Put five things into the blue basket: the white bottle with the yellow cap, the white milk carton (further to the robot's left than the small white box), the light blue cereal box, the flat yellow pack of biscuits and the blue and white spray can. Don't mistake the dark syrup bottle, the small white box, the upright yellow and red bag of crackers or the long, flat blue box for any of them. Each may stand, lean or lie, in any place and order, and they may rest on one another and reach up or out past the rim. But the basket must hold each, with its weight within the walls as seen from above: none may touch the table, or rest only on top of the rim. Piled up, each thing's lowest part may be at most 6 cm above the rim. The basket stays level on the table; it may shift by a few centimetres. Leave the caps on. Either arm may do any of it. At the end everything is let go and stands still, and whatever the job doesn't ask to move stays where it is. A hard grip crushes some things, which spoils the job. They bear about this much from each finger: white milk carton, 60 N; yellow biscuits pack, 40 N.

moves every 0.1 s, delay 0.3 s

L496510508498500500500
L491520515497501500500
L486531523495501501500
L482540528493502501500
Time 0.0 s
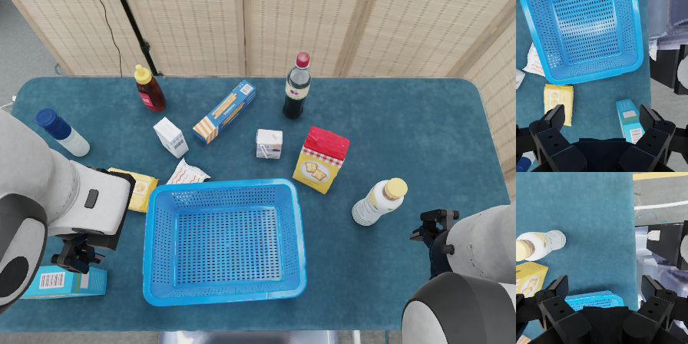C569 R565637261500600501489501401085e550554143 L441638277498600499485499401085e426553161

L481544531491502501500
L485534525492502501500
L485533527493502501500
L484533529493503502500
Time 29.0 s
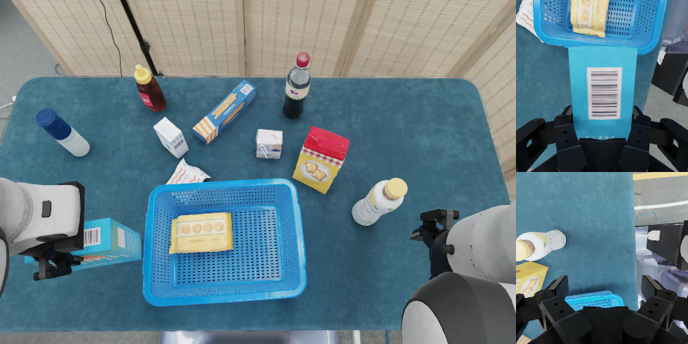C569 R565637261500600501489501401085e550554143 L425650274501600500515500401051e431554158

L543486491
L544489491500502501490
L545491491
L531491493
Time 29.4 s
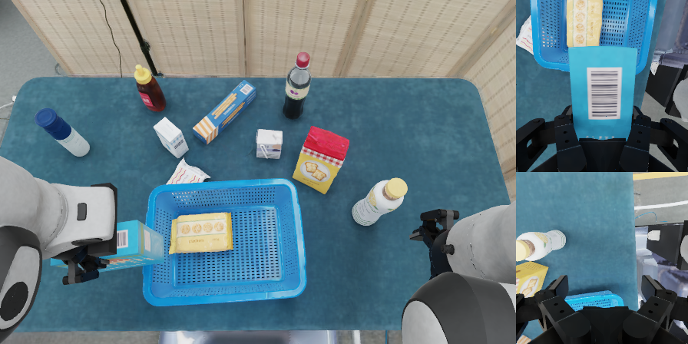C569 R565637261500600501489501401085e550554143 L438647272501600500513500401051e430556155

L531495494
L533499495500501501490
L539503495
L542510497500502501490
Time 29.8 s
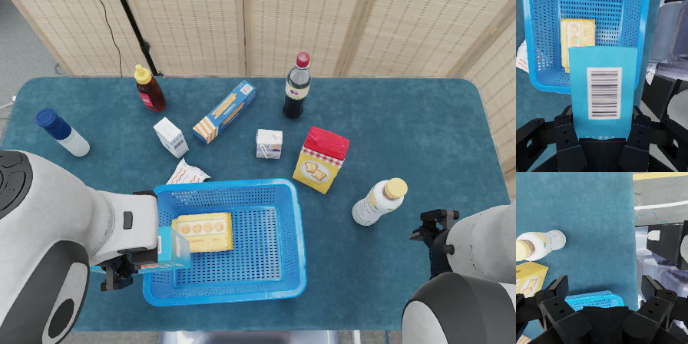C569 R565637261500600501489501401085e550554143 L451647270501600500511500401051e429556155

L542517498
L534518499
L529526500500501501490
L524532500
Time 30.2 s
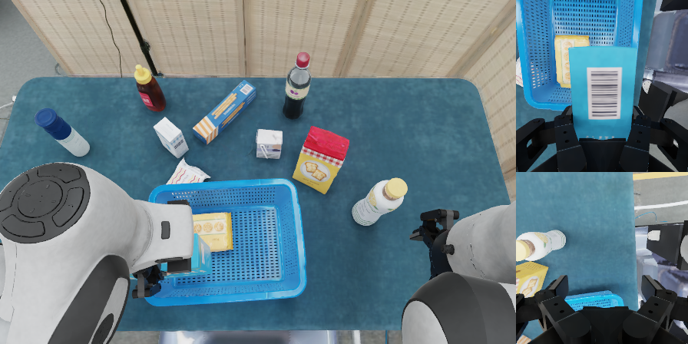C569 R565637261500600501489501401085e550554143 L462649267501600500509500400051e428555156

L521535500500501501490
L517540499
L512540500500501501490
L508535501
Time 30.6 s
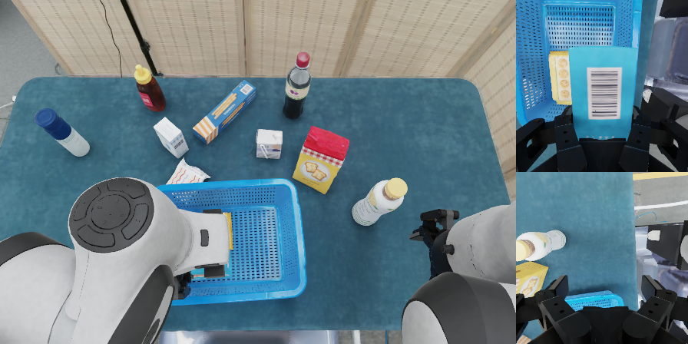C569 R565637261500600501489501401085e550554143 L472657267501600500507500400051e430552163

L505530501
L503525502
L502521502501500500490
L502514502
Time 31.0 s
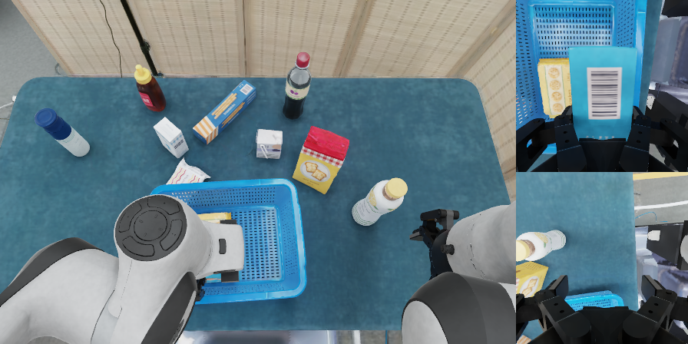C569 R565637261500600501489501401085e550554143 L475669266500600499505499400051e432549172

L501511502
L501509502
L501508502
L500508501
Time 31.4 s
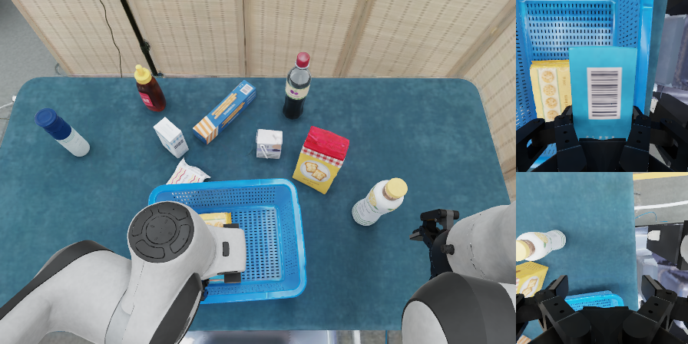C569 R565637261500600501489501401085e550554143 L476676266500600499505499400051e434547178

L500508501
L500508502
L500506502
L499503502
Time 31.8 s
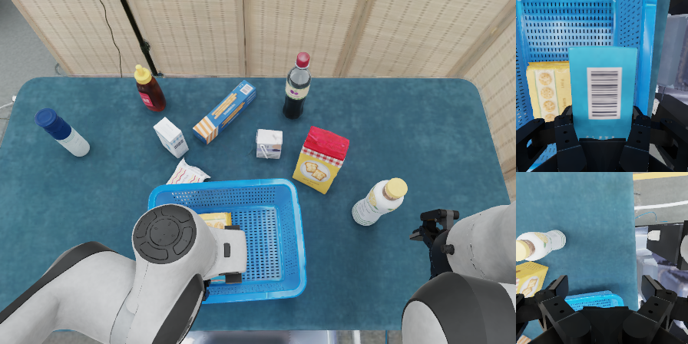C569 R565637261500600501489501401085e550554143 L476679266500600499505499400051e435547181

L499501502
L499499502
L499498503
L499498503
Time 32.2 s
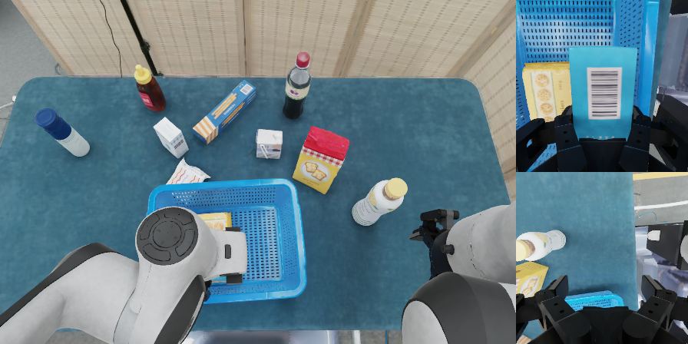C569 R565637261500600501489501401085e550554143 L476681266500600498505498400051e436546183

L499498502
L498498502
L498498502
L498498502
L498498501
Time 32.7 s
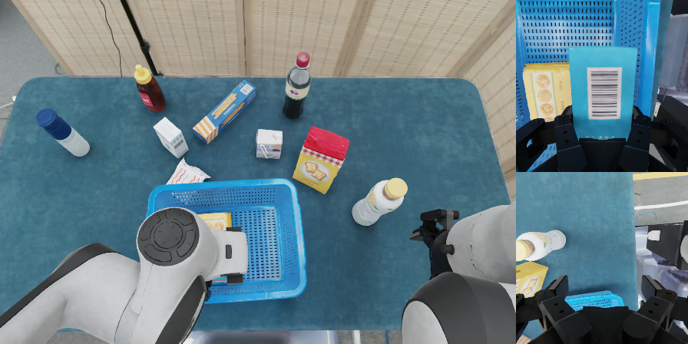C569 R565637261500600501489501401085e550554143 L477681266500600499505499400051e436546184

L499498500
L499498500
L499498500
L499498500
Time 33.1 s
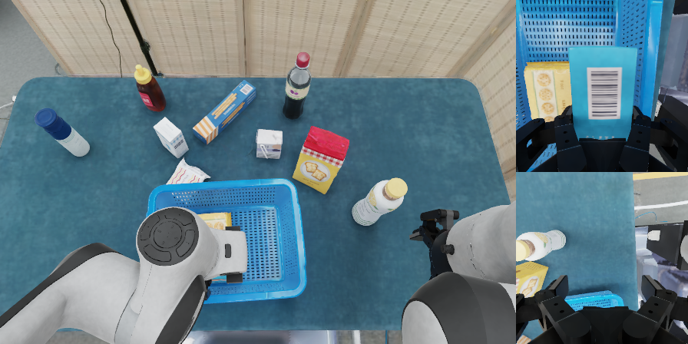C569 R565637261500600501489501401085e550554143 L476681266500600499505499400051e436546184

hold
hold
hold
hold
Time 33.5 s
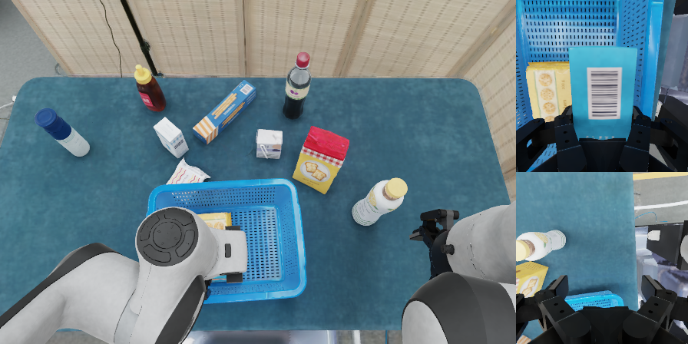C569 R565637261500600501489501401085e550554143 L476681267500600500505500400051e436546183

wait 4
L500500499500501500523
L500501499500501500523
L500501499500501500523
L500501499500501500516
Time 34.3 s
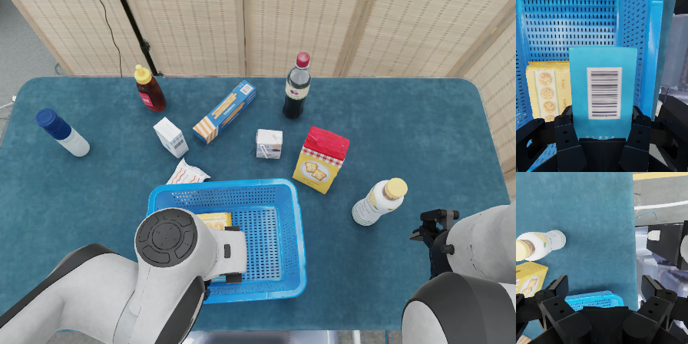C569 R565637261500600501489501401085e550554143 L476681267500600500506500400051e436546183

L500489499499501500507
L500478498
L500468501500502500500
L500461505500503500500
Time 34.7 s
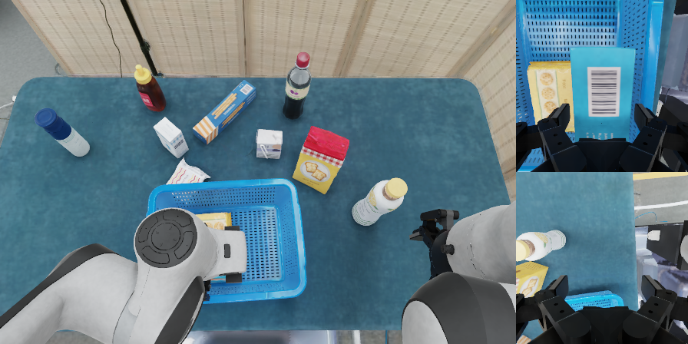C569 R565637261500600501489501401085e550554143 L476681267500600500506500400074e436547182

L497465516500506499500
L493471526500509499500
L489482537499511499510
L485492544498512500510
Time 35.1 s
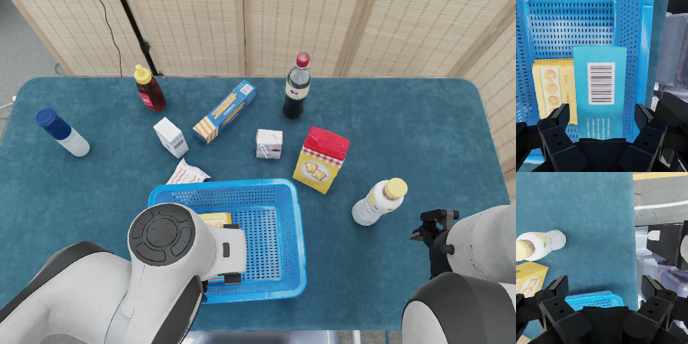C569 R565637261500600501489501401085e550554143 L476673266499600500504500400074e434548176

L485499545497511500507
L486506548496511500500
L487510551496512500500
L488512554497512499500
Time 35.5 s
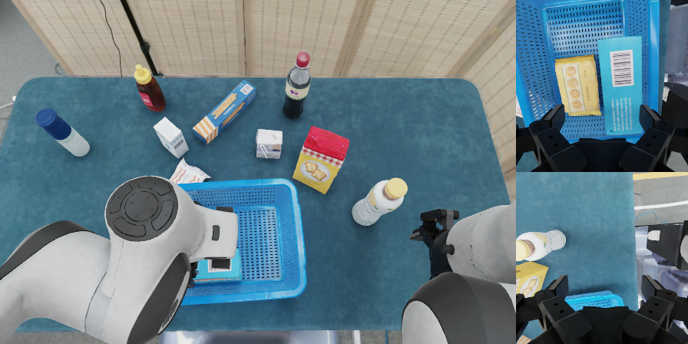C569 R565637261500600501489501401085e550554143 L472666275500600503494503400085e433548175

L488514557497513499500
L487516558498513499500
L487518559498513499500
L491516546498509499500
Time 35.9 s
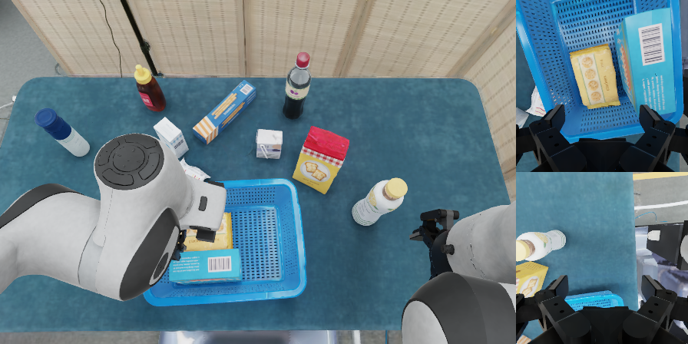C569 R565637261500600501489501401085e550554143 L467666287499600502483502401085e435546186

L491517546498509500500
L489518549499510500500
L487518554500512500500
L489517545499509499500
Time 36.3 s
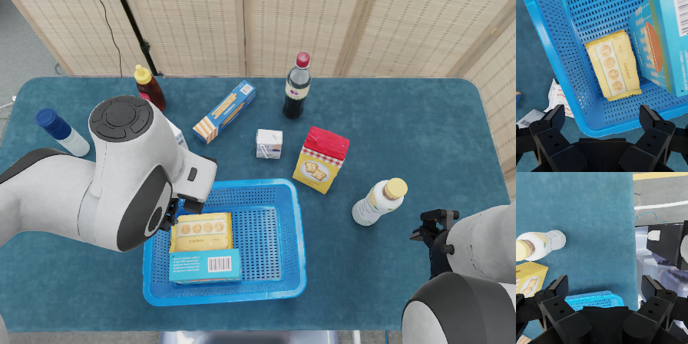C569 R565637261500600501489501401085e550554143 L463668299500600501473500404085e435546200

L488519546499509499500
L487520549499510500500
L485521554500512500500
L488519545500509500500
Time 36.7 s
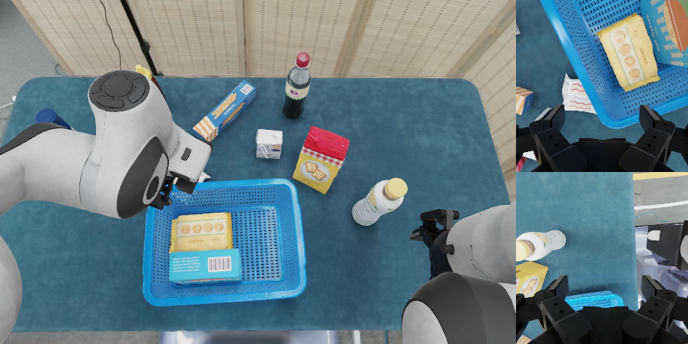C569 R565637261500600501489501401085e550554143 L460669309500600500464500407085e435547210

L487521546499509500500
L486522549499510500500
L484523554499512500500
L486521544499509500500
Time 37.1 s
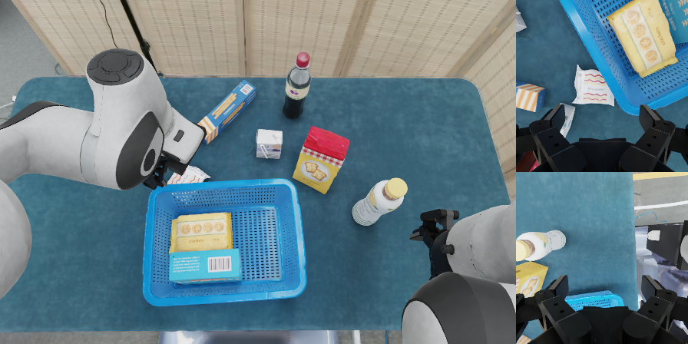C569 R565637261500600501489501401085e550554143 L457672320500600501455500411085e435549219

L485523545499509500500
L485524544498510500500
L485523545498510501500
L487521538498508501500
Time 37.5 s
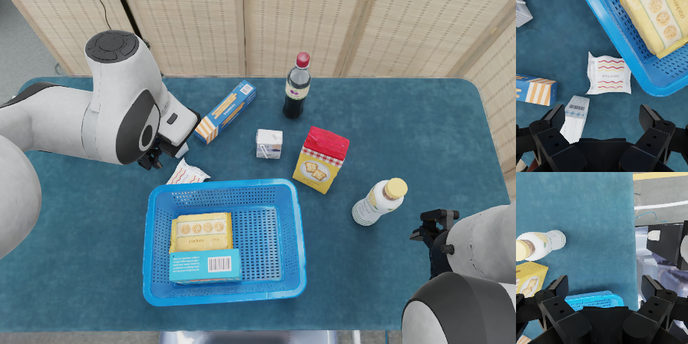C569 R565637261500600501489501401085e550554143 L454674330500600501447501415085e435553229

L488521534498507501500
L489520530498507500500
L490519528498506501500
L490519526498505501500
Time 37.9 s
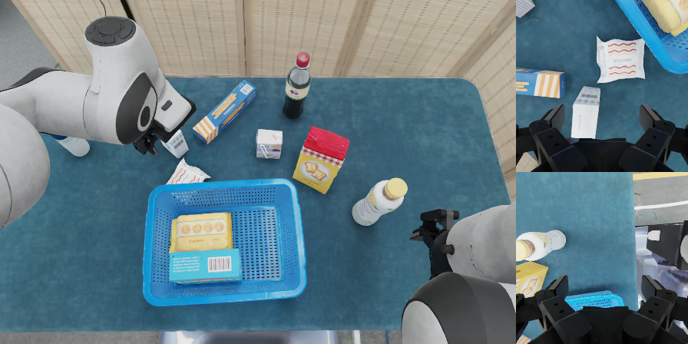C569 R565637261500600501489501401085e550554143 L451677340500600501440501420085e434556236

L491518523498505501500
L492517518498504501500
L492517516499503501500
L492517515499503501500
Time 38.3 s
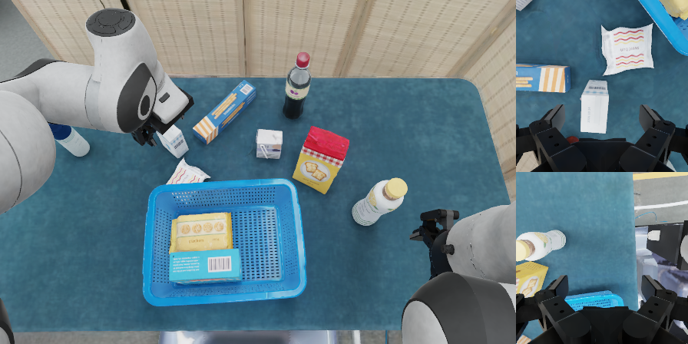C569 R565637261500600501489501401085e550554143 L449679345500600501436501423085e433559241

L491518515499504500500
L491519516499504500500
L492518515499503500500
L493516513
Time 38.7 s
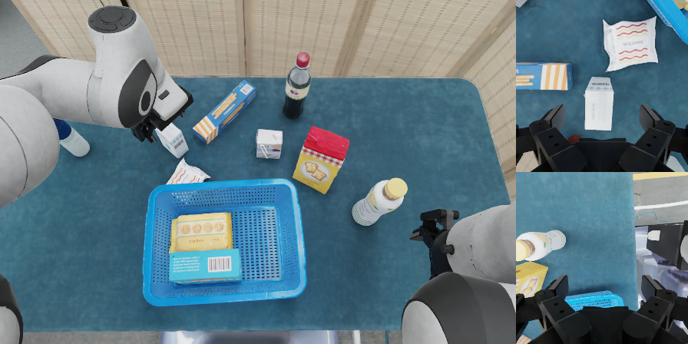C569 R565637261500600501489501401085e550554143 L449680348500600501435501424085e433561243

L495515511
L496514510
L496513509
L496513509
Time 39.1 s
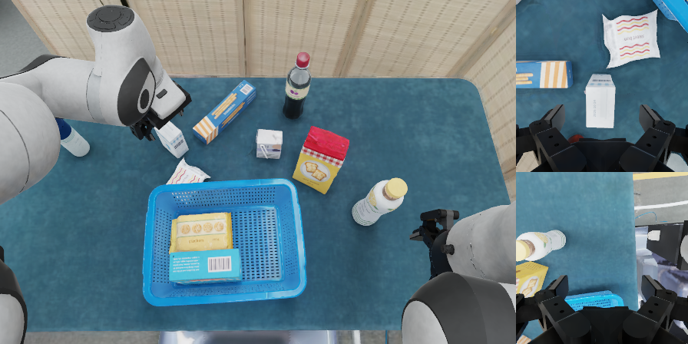C569 R565637261500600501489501401085e550554143 L448682349501600501433501426085e433562245

L496512508
L496509506
L497505504
L499500502
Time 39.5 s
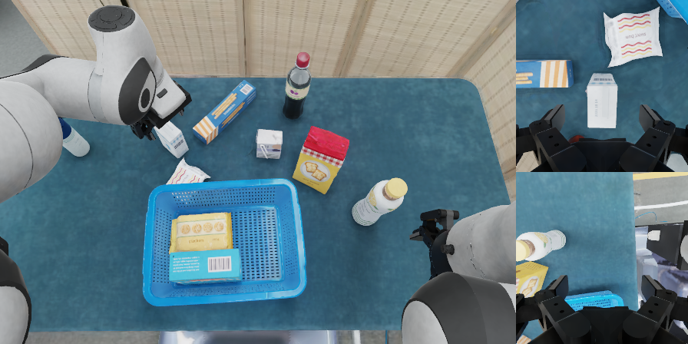C569 R565637261500600501489501401085e550554143 L448683350501600501433501426085e432563246

L500498500
L500497499
L501497498
L501498497
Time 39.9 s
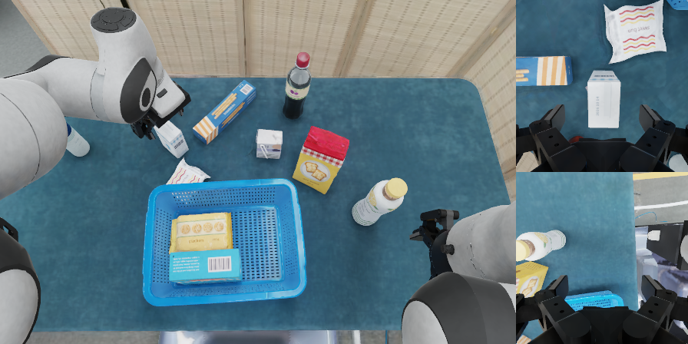C569 R565637261500600501489501401085e550554143 L447686352500600500432500426085e432565249

L500498497
L500498497
L500498497
L500498497
L500498497
L500498497
L500499497
L501500497
L501500497
L501501497
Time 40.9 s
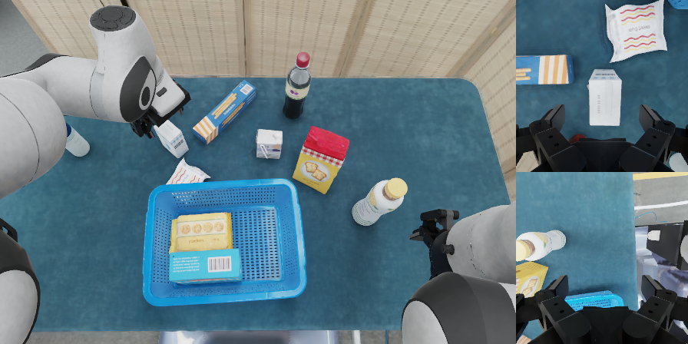C569 R565637261500600501489501401085e550554143 L447685352500600500432501426085e432565249

L501500498
hold
hold
hold
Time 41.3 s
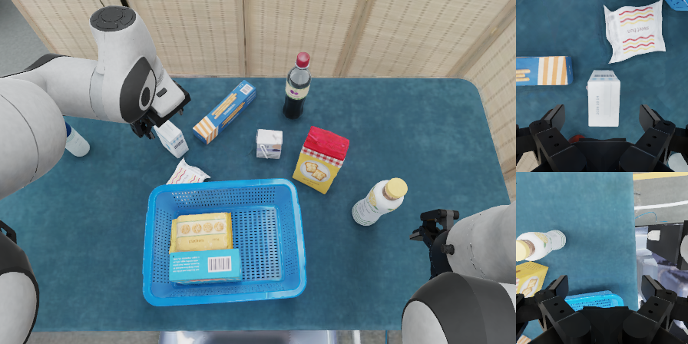C569 R565637261500600501489501401085e550554143 L447685352500600500432500427085e432565248

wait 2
L499510500
L499519500
L499519500
L499523503
L499524506
L499525508
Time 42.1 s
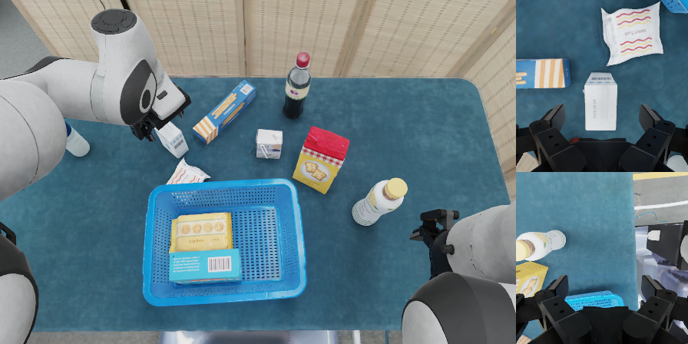C569 R565637261500600501489501401085e550554143 L447686350500600499432499427085e432565248

L499520508
L499518508
L499516508
L499516509
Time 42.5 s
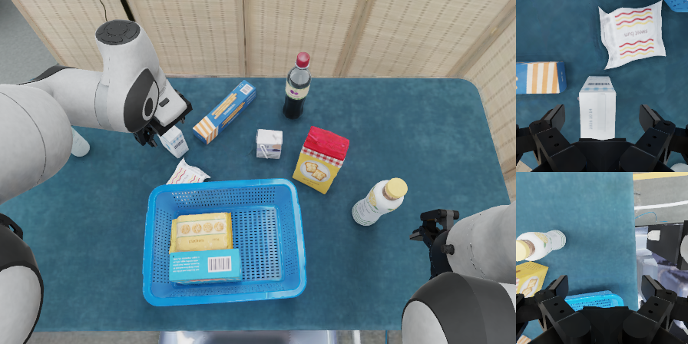C569 R565637261500600501489501401085e550554143 L447691349500600499432499427085e432566250

L499515508
L499516508
L499517508
L499515508
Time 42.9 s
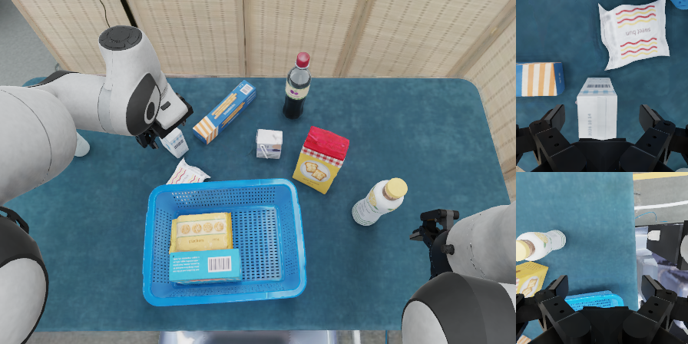C569 R565637261500600501489501401085e550554143 L447694349501600499432499427085e432567251

L499513508
L499510508
L499508509501500501460
L499507508501500501460
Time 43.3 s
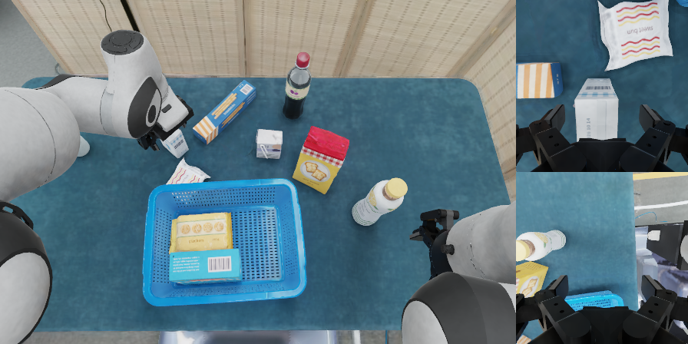C569 R565637261500600501489501401085e550554143 L447696349501600499432499427085e432568252

L500504507501500501460
L501502506501499500460
L501500505500499500460
L500499503500499500460
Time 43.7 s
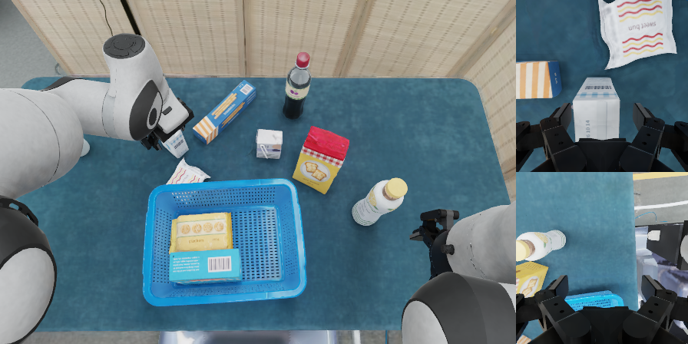C569 R565637261500600501489501401085e550554143 L446698350500600500431500427066e432569253

L500499501500500500460
L499499500499500500463
L499499500499500500464
L499499500499500500464
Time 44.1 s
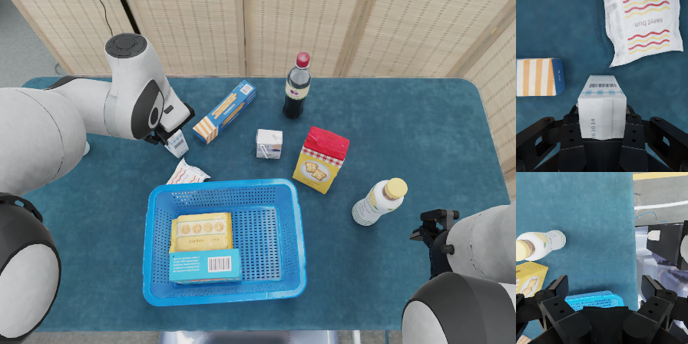C569 R565637261500600501489501401085e550554143 L447699351500600500432500427037e433570254

hold
hold
hold
hold
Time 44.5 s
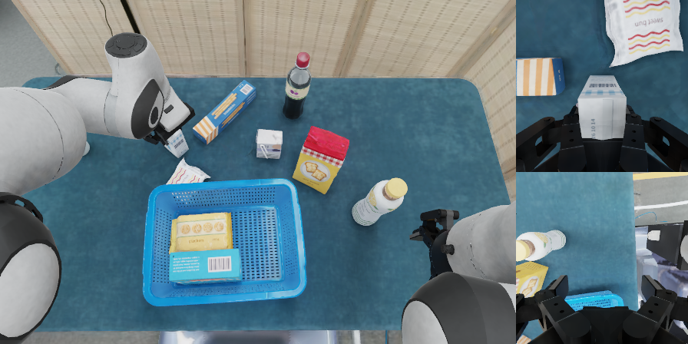C569 R565637261500600501489501401085e550554143 L447698351500600500432500427036e433570254

hold
hold
hold
hold
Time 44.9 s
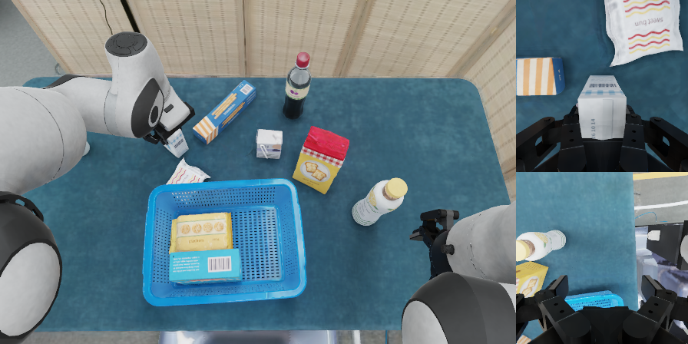C569 R565637261500600501489501401085e550554143 L447698352500600500432500427036e433570254

R502505511 L500486498500502500490
R504510521500499500500 L500473498500504500490
R507515535 L503459496500507500490
R510519546500498500500 L505448493501509500490
R511519550 L507444490501510499490
R513520554499497500500 L511445484501511499490
R514520556498496500500 L514449479501511499490
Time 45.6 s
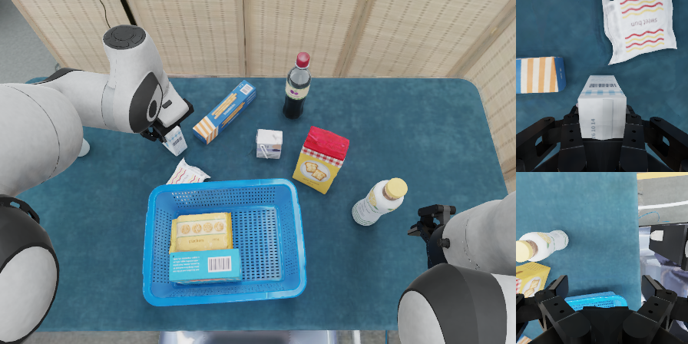C569 R565639265500600501489501401085e551552147 L446694352499600499430499428036e433569252

R515520556499496500500 L516454474500511499490
R515521556499497500500 L521460467500512499490
R515521556499497500500 L524463461500512498490
R513520552499497500500 L524468460500511498490
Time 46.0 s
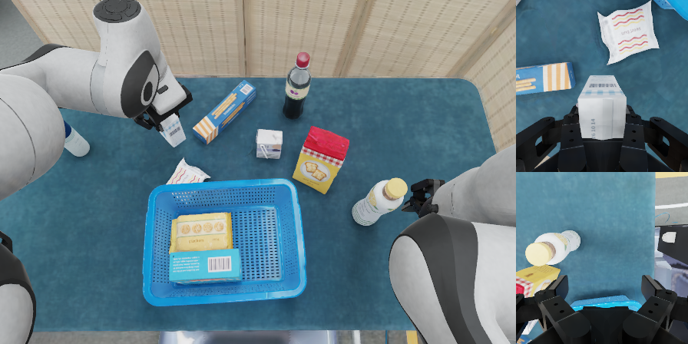C569 R567645276500600501491501400085e553547161 L449679351499600500424499435036e433563246

R512518547500497500500 L527473456500511498490
R510516542 L529477453501511498490
R510514538 L531480450501512498490
R508510530 L524485458501509498490
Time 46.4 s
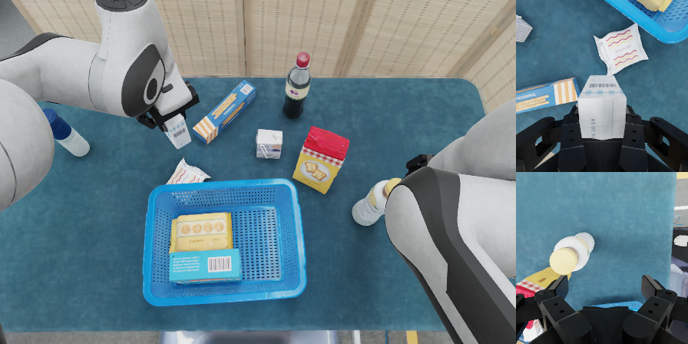C569 R570650289500600500493500400085e555545177 L455670344498600499418498442036e434558238

R507508525500498500500 L524487458501509498490
R506508522 L525489457501510498490
R505508521 L529491453501511498490
R505506518 L524492461501509498490
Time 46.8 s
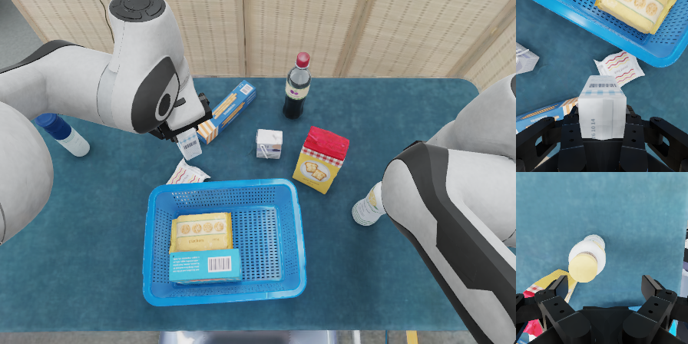C569 R572654296500600499494499400085e556546187 L463665335498600499413498450036e436553230

R505505515 L525492460502509498490
R504503513 L526492459502509498490
R504501512 L528493455502510498490
R504501512 L522494463502509498490
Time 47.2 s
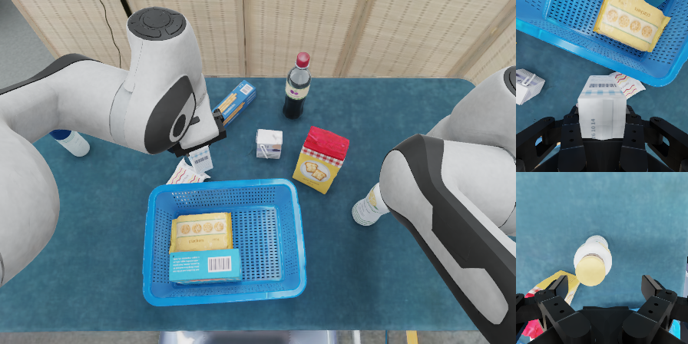C569 R573656298500600498495498400085e557546190 L471663325498600498410498457036e437551223

R504501512 L523497462502509498490
R503502510 L524500461503509498490
R502502507 L527503457503510498490
R500501504 L521502465503508498490
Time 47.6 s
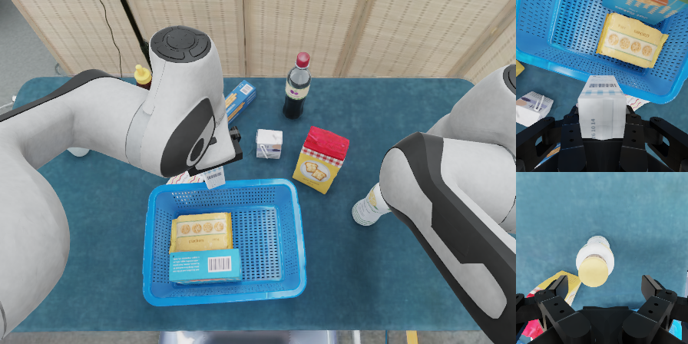C569 R573656299500600499495499400085e557546191 L479662316498600498407497464036e439549217

L520508465503509498490
L519514466503509497490
R499499499 L517516469502509497490
R498499498 L516525470502509497490
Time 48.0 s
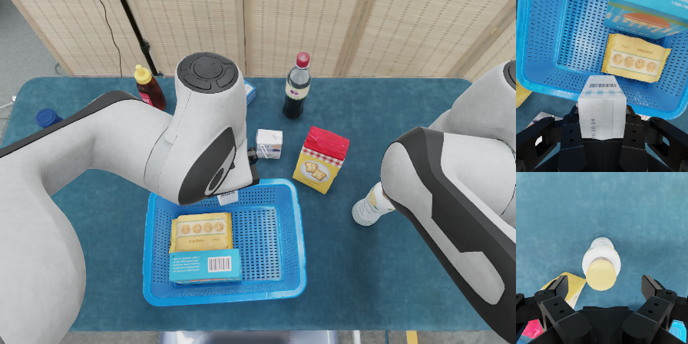C569 R574657302500600499496499400085e557547193 L486663307498600498404497472036e440548213

R498499498 L515531473502510498490
R498499498 L513531477502509498490
R499499498 L510538482502510498490
R499499498 L507542487502510498490
